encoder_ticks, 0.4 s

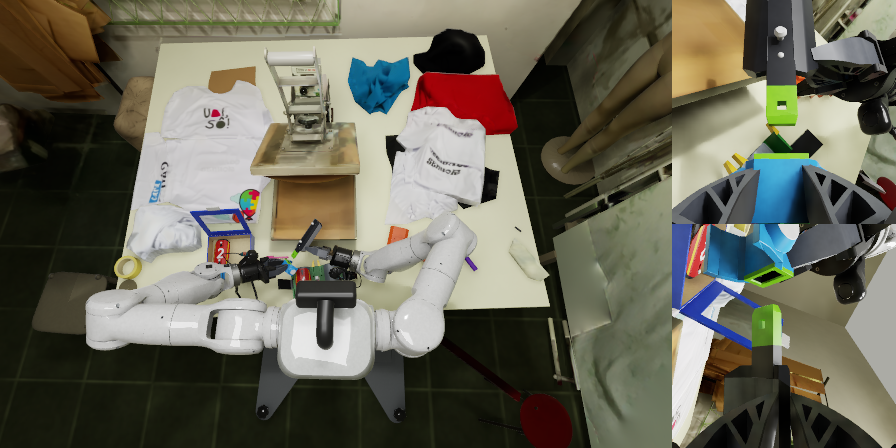R joints -11 -60 -59 -107 -32 35 -53, 277 85 211, 23 97 5, -35 4 93, 6. L joints 93 11 -32 -121 -84 -15 -35, 219 172 180, 30 -85 -43, -63 -52 58, 30. Camera -15 -31 1343, 32 2 -95, 2 -100 -1
1928,1361,1381,826,1678,2448,1446,6,3103,2173,1688,668,1090,1875,1650,30

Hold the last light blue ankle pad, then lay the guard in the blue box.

1914,1356,1384,827,1681,2462,1444,0,3103,2173,1688,668,1090,1875,1650,0
